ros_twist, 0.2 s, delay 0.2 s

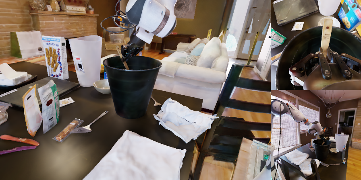R 680 -131 275, 59 2 -81, -8 -99 -9, 18. Camera 156 492 471, 53 -74 -41, -80 -60 4

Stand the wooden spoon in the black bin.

twist: {linear: {x: -0.008, y: -0.001, z: -0.110}, angular: {x: -0.03, y: -0.03, z: -0.01}}
gripper: {position: 0.000}
